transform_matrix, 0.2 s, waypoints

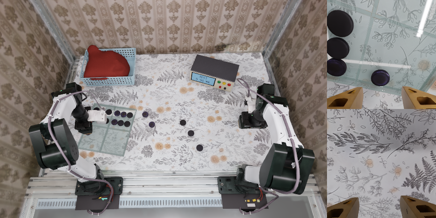R 234 -349 97, 15 -1 -99, 0 -100 1, 41. L 255 370 71, -3 0 -100, -99 -16 3, 40. Camera -156 -6 944, 49 3 -87, 0 -100 -4
right matrix: 0.989 0.002 0.150 0.234 0.003 -1.000 -0.006 -0.349 0.150 0.006 -0.989 0.097; gripper: 0.041
left matrix: 0.155 -0.987 -0.029 0.255 -0.988 -0.155 0.003 0.370 -0.007 0.028 -1.000 0.071; gripper: 0.040

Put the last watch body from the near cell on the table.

right matrix: 0.988 0.002 0.152 0.234 0.003 -1.000 -0.006 -0.349 0.152 0.006 -0.988 0.098; gripper: 0.040
left matrix: 0.046 -0.999 -0.011 0.253 -0.999 -0.046 0.005 0.400 -0.005 0.011 -1.000 0.059
